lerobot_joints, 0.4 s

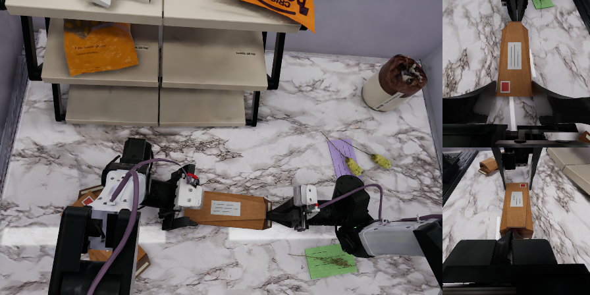R joints 23 119 37 55 -61 -25, 293 -27 19, 6 97 -22, 100 -7 -1, 0. L joints -5 118 62 -34 67 90, 315 138 18, -9 -91 -40, -99 10 0, 80. Camera 144 210 858, 35 -15 -92, -3 -99 15
{"right_j1.pos": 22.5, "right_j2.pos": 119.5, "right_j3.pos": 37.0, "right_j4.pos": 55.1, "right_j5.pos": -61.2, "right_j6.pos": -24.7, "right_grip.pos": 0, "left_j1.pos": -5.2, "left_j2.pos": 118.0, "left_j3.pos": 61.8, "left_j4.pos": -34.0, "left_j5.pos": 66.8, "left_j6.pos": 90.3, "left_grip.pos": 77}

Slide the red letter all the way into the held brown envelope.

{"right_j1.pos": 23.7, "right_j2.pos": 120.4, "right_j3.pos": 38.8, "right_j4.pos": 55.2, "right_j5.pos": -59.0, "right_j6.pos": -23.7, "right_grip.pos": 0, "left_j1.pos": -5.4, "left_j2.pos": 117.9, "left_j3.pos": 62.4, "left_j4.pos": -32.9, "left_j5.pos": 66.0, "left_j6.pos": 89.7, "left_grip.pos": 64}
